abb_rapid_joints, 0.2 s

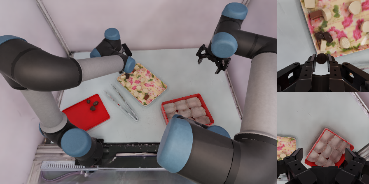R joints -205 -116 117 -89 -90 19, 326 -311 312, -3 1 -100, -69 -72 1, 85. L joints -212 -77 116 -129 -90 32, 493 155 104, 0 0 -100, -90 -44 0, 22. Camera -189 2 960, 51 3 -86, -1 -100 -4
T_ROB_R: MoveAbsJ [-205.1,-116.1,116.8,-88.8,-90.1,18.7], vmax, fine, tool0;
T_ROB_R: g_MoveTo 85.0;
T_ROB_L: MoveAbsJ [-212.4,-77.4,116.2,-129.0,-89.9,31.7], vmax, fine, tool0;
T_ROB_L: g_MoveTo 22.4;

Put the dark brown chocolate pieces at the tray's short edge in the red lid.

T_ROB_L: MoveAbsJ [-207.9,-89.3,130.5,-131.3,-90.0,49.2], vmax, fine, tool0;
T_ROB_L: g_MoveTo 0.3;
